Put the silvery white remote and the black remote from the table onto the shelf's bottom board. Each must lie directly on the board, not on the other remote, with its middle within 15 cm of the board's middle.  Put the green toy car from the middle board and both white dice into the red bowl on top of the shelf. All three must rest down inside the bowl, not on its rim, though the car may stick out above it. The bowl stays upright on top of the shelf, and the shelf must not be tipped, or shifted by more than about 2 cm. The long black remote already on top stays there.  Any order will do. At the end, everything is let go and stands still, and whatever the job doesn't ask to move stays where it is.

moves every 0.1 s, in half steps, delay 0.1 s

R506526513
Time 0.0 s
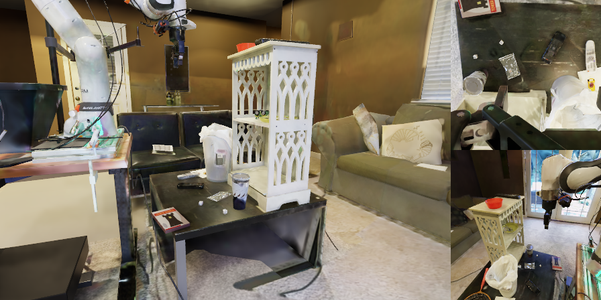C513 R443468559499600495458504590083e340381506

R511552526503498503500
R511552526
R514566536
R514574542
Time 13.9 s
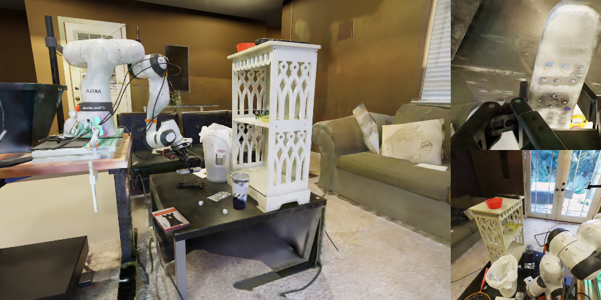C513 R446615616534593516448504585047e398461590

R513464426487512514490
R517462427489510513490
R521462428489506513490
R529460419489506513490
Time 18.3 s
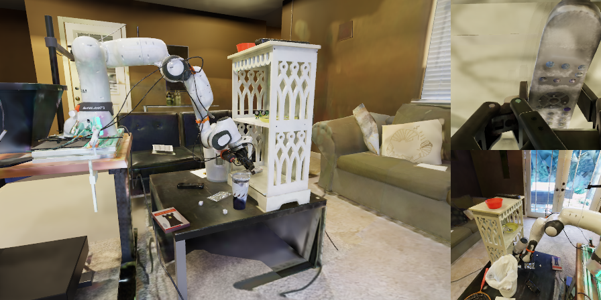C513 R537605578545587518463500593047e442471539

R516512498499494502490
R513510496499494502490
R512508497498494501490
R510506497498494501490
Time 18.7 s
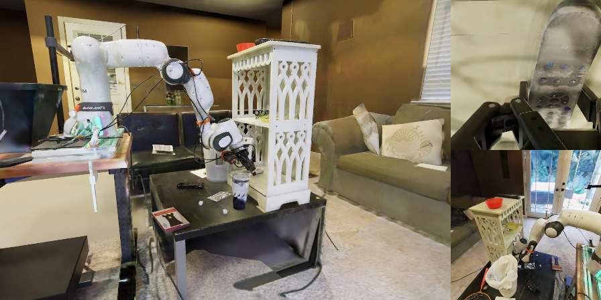C513 R539607578545587518462500593047e442474539

R508504498498494501490
R507502496499494502490
R507502496499494502522
R505502496499496502522
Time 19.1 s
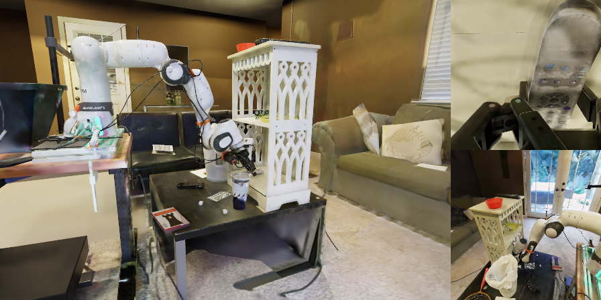C513 R539607579545587519461500592047e442475538

R505502495498498501522
R500502500500498500515
R497502503500498500507
R497502503
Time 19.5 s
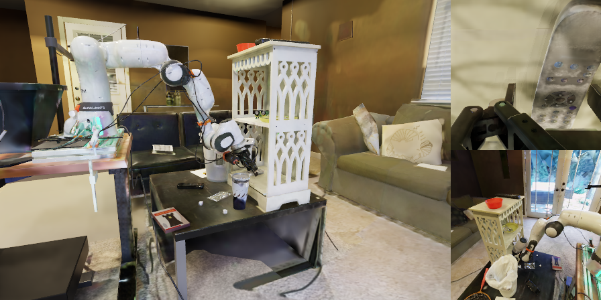C513 R540607578545587519460501592069e442475537

hold
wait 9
R481480493499502502500
R465462487
R439452475496508507500
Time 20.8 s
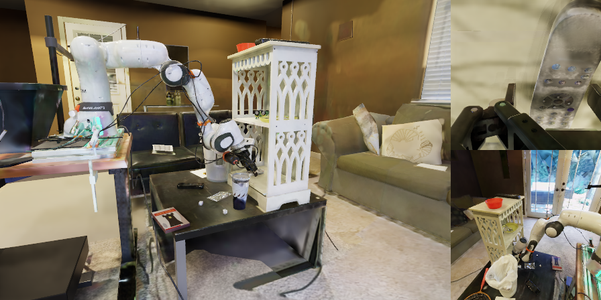C513 R539608578544587519460500592069e442474537

R418444465491512511500
R421448464491514511500
R409460465487520514511
R399472466487524514511
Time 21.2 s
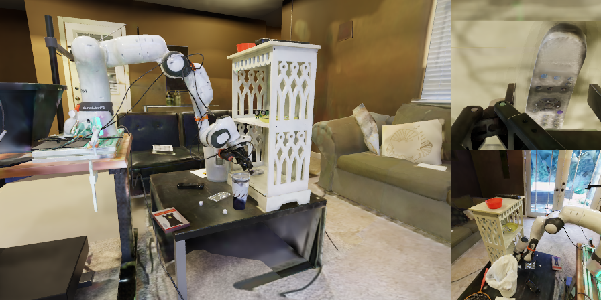C513 R532604576541590516461501592070e442465540

R388484465486528516508
R408484469489524511500
R411482477490524509500
R412482483491526507500
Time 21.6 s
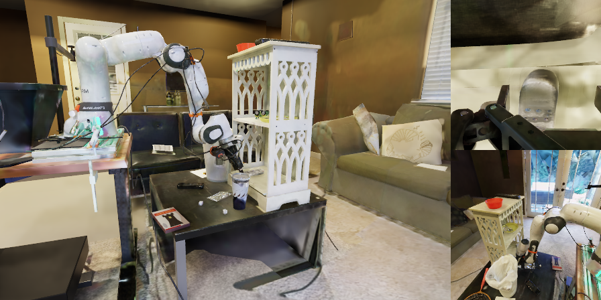C513 R519605575535593508468504595080e439458549

R403482488493528506500
R418480490495524504500
R417480494496522501500
R417480494498522499500
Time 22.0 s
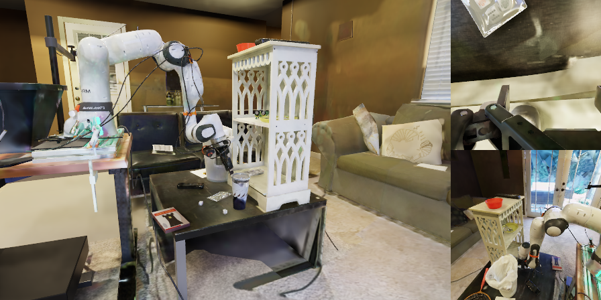C513 R506607576531595503475505597080e435454557

R412480496499524498500
R426478494499522498500
R424478496499522496500
R424478496499522496500
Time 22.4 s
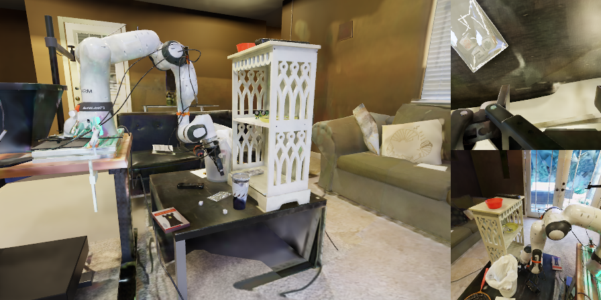C513 R494608579529596501481505598080e430453564

R416478496499522496500
R430478495499518496500
R428478493498518494500
R428478493500518494500
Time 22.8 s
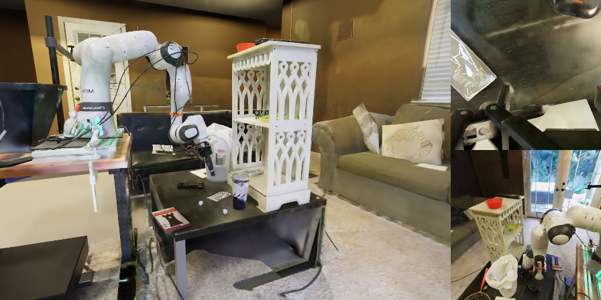C513 R482610582528596500487504599080e425452570

R419478493500518494500
R433478492501516496500
R428480495503516495500
R424482496503516495500
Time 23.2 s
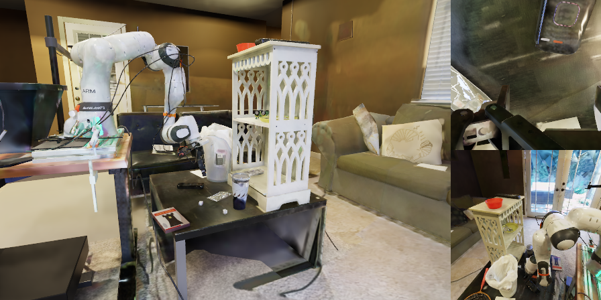C513 R470611584528596499491504599080e419452576

R420484497503516495500
R432484494502514493500
R440484492502512493500
R451484489502510493500
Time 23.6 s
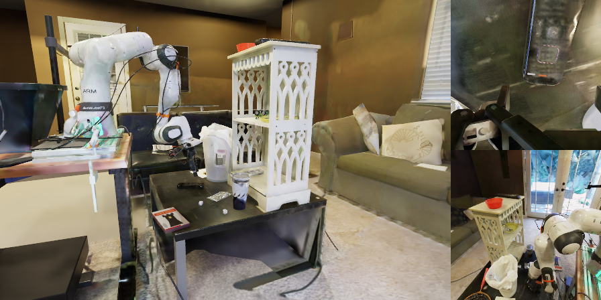C513 R458612587527596499494502600080e415452580

R461486486502510493500
R469486484502510491500
R477486484502510491500
R481484484500510492500
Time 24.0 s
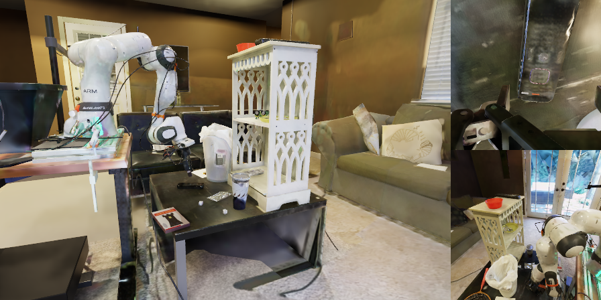C513 R451612588527596500494501600080e412453582

R485484483500510492500
R487484485500510492500
R487484485502510491500
R487484485502510491500
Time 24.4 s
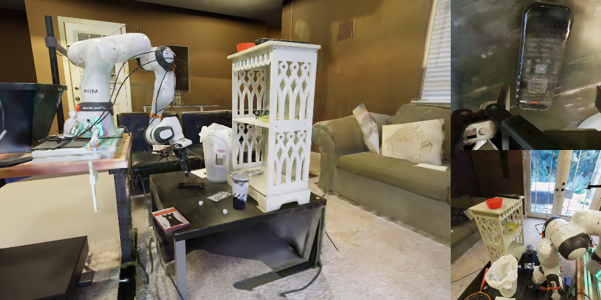C513 R447613589527596500495501600080e410453583

R493484483500510492500
R501484481500510492500
R505482482500508492500
R509482481500508492500
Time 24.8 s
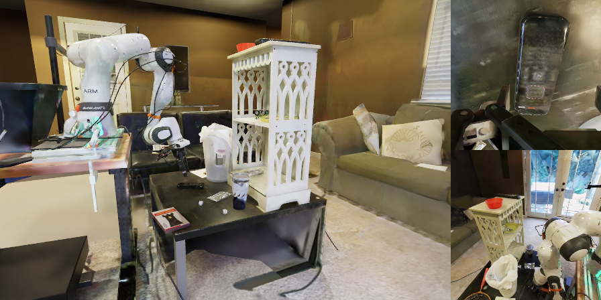C513 R445613589528596501496501600080e409454584

R509482481500508492500
R509482479500508492500
R505484482500506494500
R505488488
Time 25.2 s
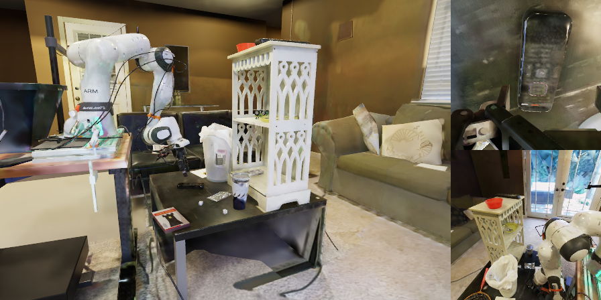C513 R445612588529596500498500600080e408454584

R504490493
R505492496
R504494501
R502494501
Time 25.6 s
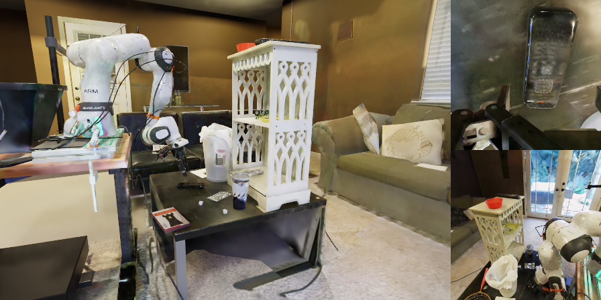C513 R446611586531595500499500600080e408453585

R501496502
hold
hold
hold
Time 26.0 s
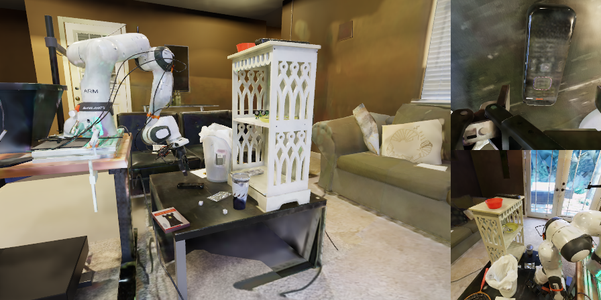C513 R446611587531595500499500600080e408453585

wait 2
R502528501499502502500
R505556503499506502500
R510578506499506502500
R517594508500506500500
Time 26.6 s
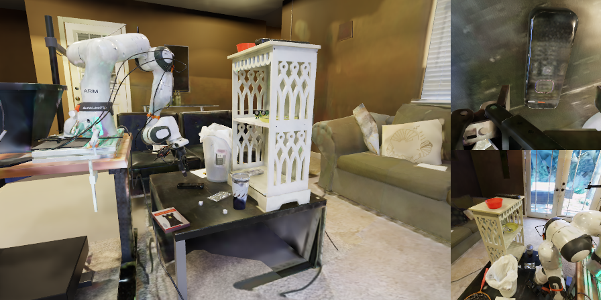C513 R446612586530595499500501600080e408454585

R521596507
R524592506
R524578504
R522564504
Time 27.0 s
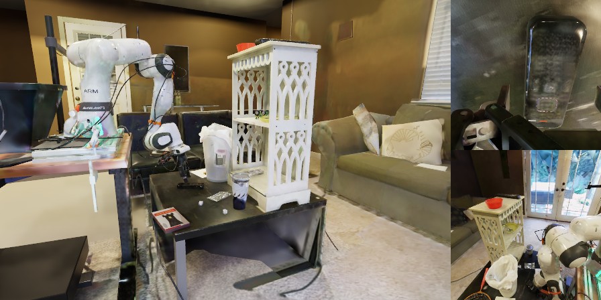C513 R447622586529596498501502600080e408462585

R518548505
R514534504
R511526503
R509522502
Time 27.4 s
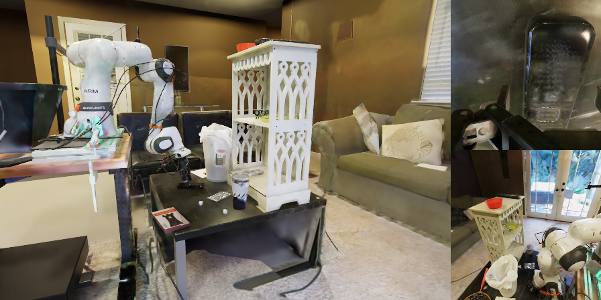C513 R448626587530595498501501600080e408467585

R506522500502504499460
R506522498502504499460
R506520498502504499460
R504516499500502500460
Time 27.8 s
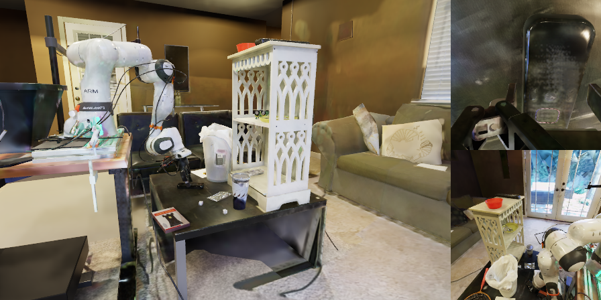C513 R449627587530595498502501600063e408468584

R502508501500502500460
R499500502500500500460
R499500502500500500460
R498500501500500500460
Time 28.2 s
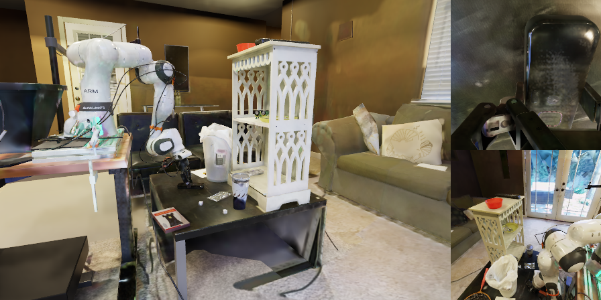C513 R449628587531595498503501600053e408469584

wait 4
R494480502
R490460503
R480430502
R469400502
R469406502
R471422502
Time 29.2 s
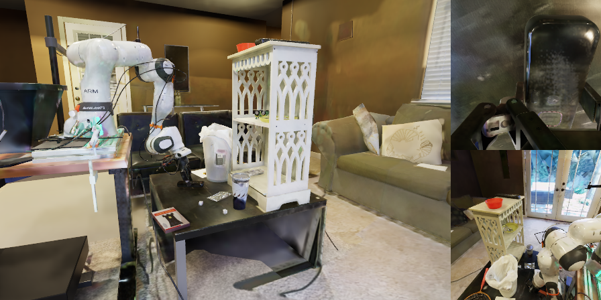C513 R449624587531595498504501600053e407466585

R477444498
R482460495
R485472492
R489484491
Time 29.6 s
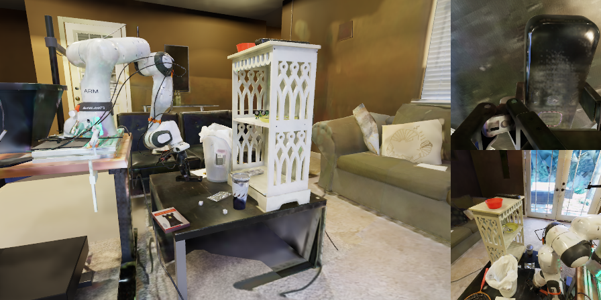C513 R447617588531595498504500600053e407459586

R494492493
R497500497
hold
R502504501
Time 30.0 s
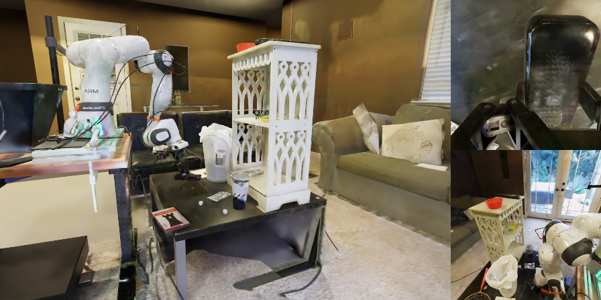C513 R445615587530595498504501600053e406456586

R503504503
R503504503
R503504503
R503504503
R503504503
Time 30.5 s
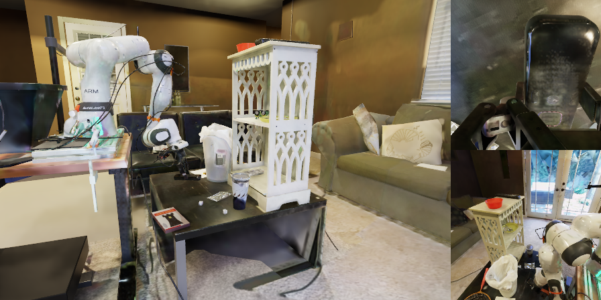C513 R445615587530595498503501600053e406456586

R503504503
R503504503
R502506501
R502506499
R500506500
R499506498
R499504498
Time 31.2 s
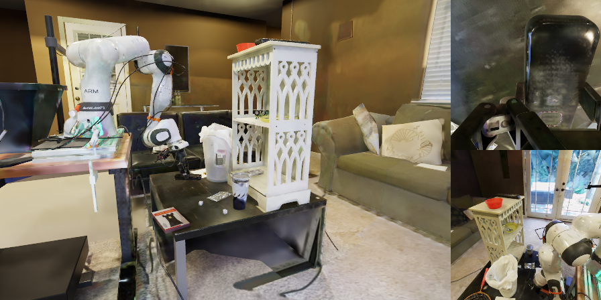C513 R446615587531595498503501600053e406457586

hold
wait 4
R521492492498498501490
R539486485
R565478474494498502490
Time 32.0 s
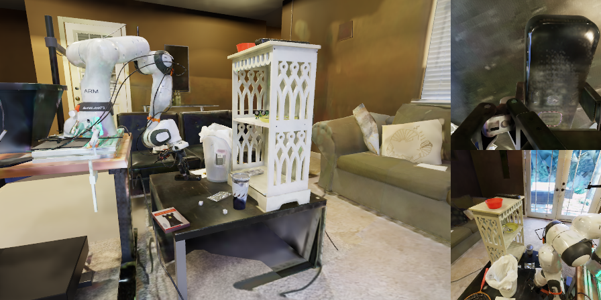C513 R446616587531595498503501600053e407457586

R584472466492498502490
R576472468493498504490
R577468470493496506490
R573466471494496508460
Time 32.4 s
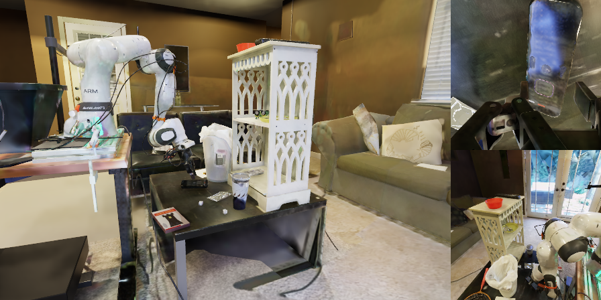C513 R457613583533594496502504600041e410456583

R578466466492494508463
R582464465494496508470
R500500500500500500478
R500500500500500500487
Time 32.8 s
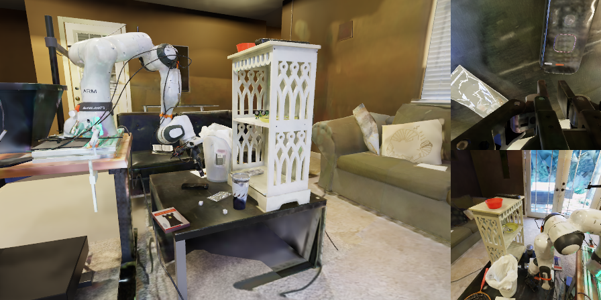C513 R469609579533594494501506600008e415452580

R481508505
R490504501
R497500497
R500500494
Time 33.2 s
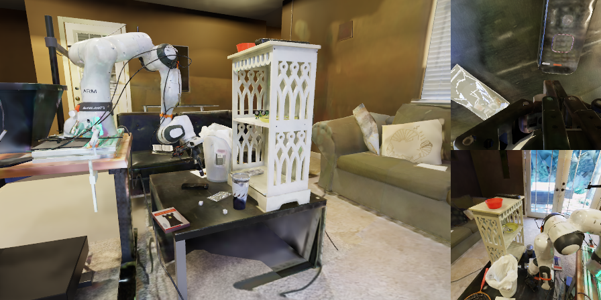C513 R468609580533594494500506600000e415452580

R500500494
R481502499500502500540
R462504506501502498540
R441506512501502498540
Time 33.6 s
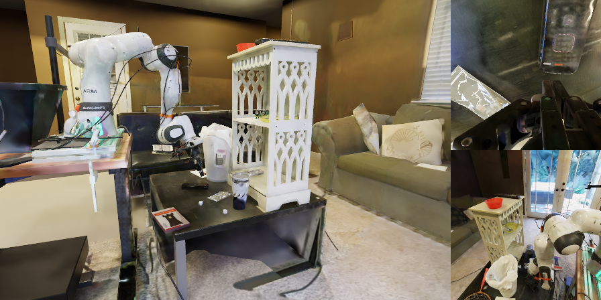C513 R468610580533594494502506600007e414453580

R428508516503502497540
R428508516504502499540
R435504514504502499540
R449502510504504499540
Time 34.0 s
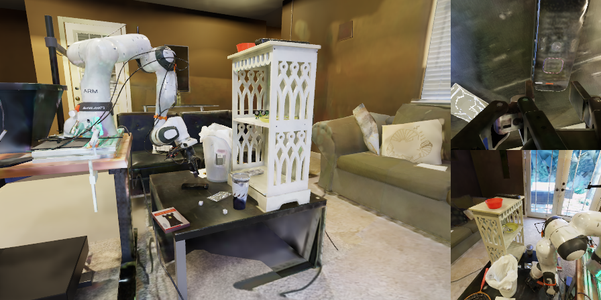C513 R459611582534594496502504600041e410454583

R460500507504504499535
R468500505504504499526
R472500504502504499518
R472500504502502499509
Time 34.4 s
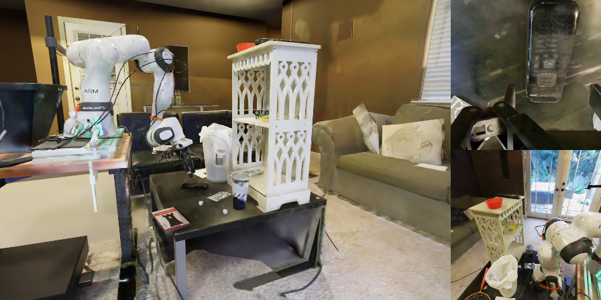C513 R454612584535594497503502600074e408455585

R472498504
R471498506502502499500
R474498503
R480498502
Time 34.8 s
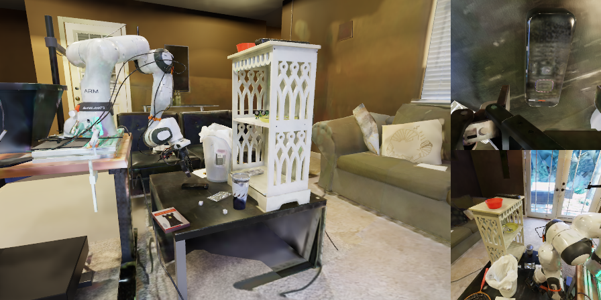C513 R451612584536593498503501600080e407456586

R485498500
R490498501
R490498501
R492498500
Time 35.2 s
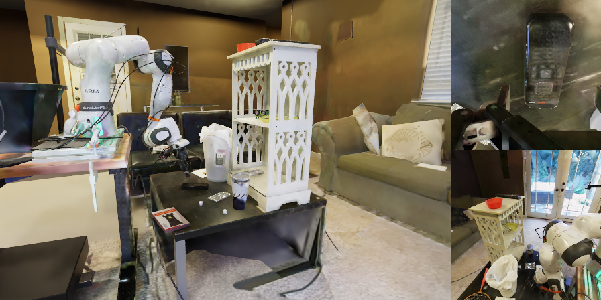C513 R450612584536593498504501600080e406456586

R492498500
R496498501
hold
hold
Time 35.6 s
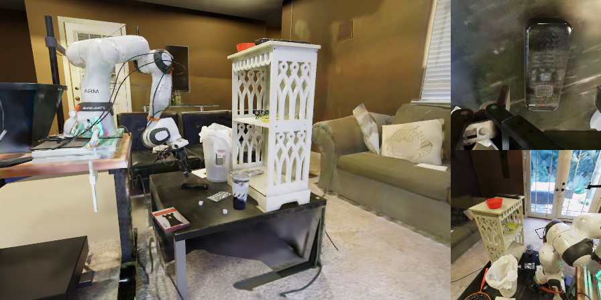C513 R449612584536593498505501600080e406456586

hold
hold
hold
hold
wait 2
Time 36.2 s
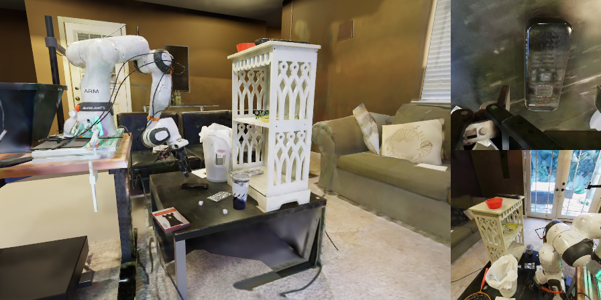C513 R449612584536593498504501600080e406456586

R506524500
R510550499
R516572500
R522592498
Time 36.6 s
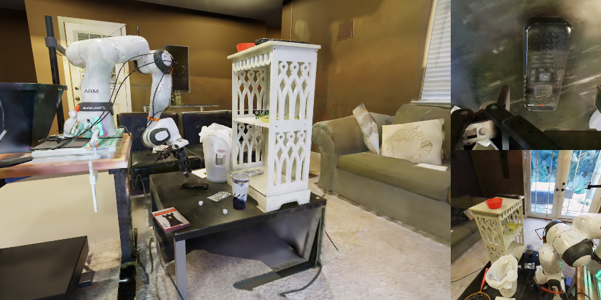C513 R449613585536593498504501600080e406457586

R526594497
R530590496
R530574496
R528562496
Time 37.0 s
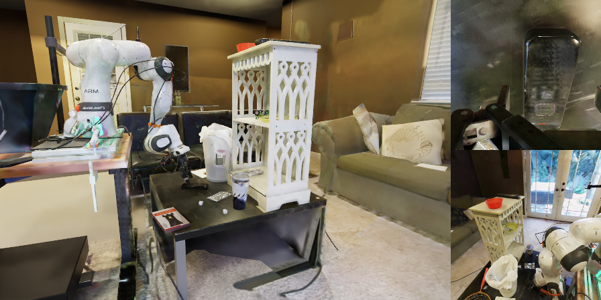C513 R450622585536593498504501600080e406466586

R522546498
R516534498
R512526497
R511522495
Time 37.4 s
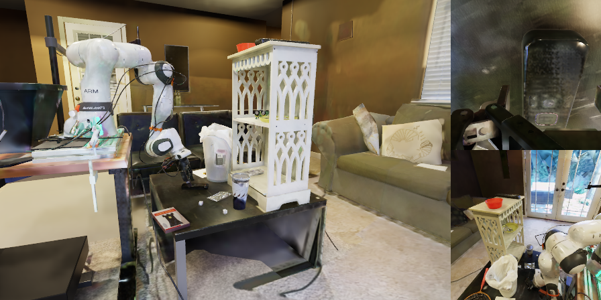C513 R452626585536593498504500600080e407470585

R509522495501500502460
R509522493499500502460
R509520493500500500460
R507514496500500500460
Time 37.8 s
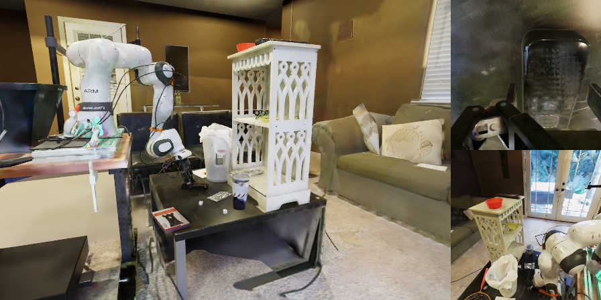C513 R453628585536593498505501600063e407471584

R504508499500500500460
R501506502501498502460
R499506502501498502460
R498506501501498502460
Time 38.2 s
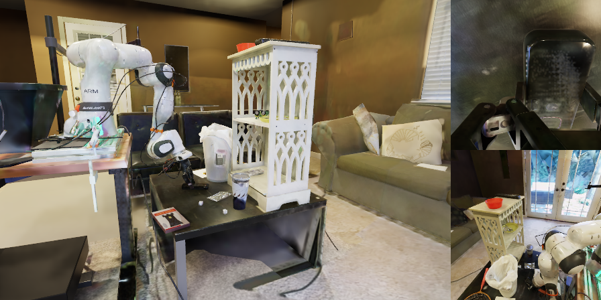C513 R454628584536593498505501600053e407472584

R498506501
R498506501
R498506501
R498506501
R494486502
R490466501
R478436502
R465406501
R466410503
R468422505
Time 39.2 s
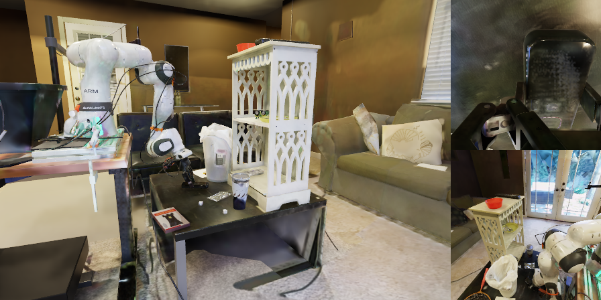C513 R453625584536593498504501600053e407470584

R472442504
R477456500
R479466498
R481470499
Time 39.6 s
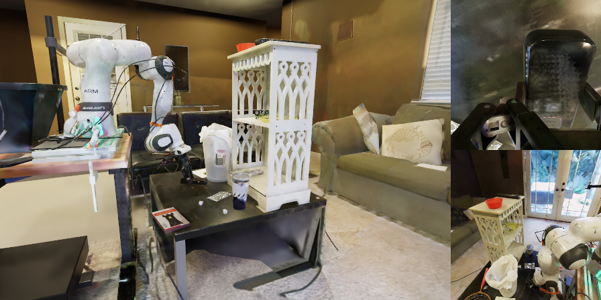C513 R452620584535594498504501600053e408464585

R483472499
R485480498
R491488496
R496496495
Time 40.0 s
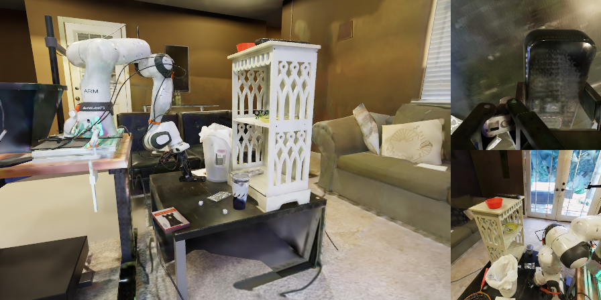C513 R450617585535593498503500600053e407461585

R501502496
R503504497
R504506499
R504506501
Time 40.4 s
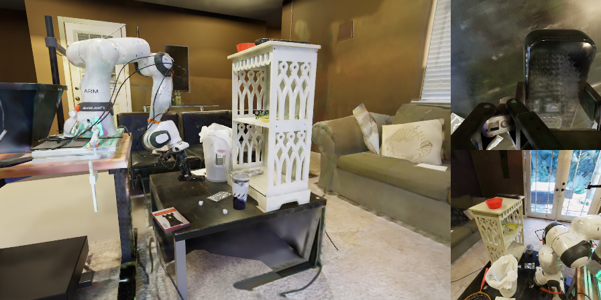C513 R449616584535594498503501600053e407460585

R504506501
R504506501
R504506501
R504506501
R504506501
R526496497
R545488492498500499490
R570478485
R584468483494498500490
R576468483494496502490
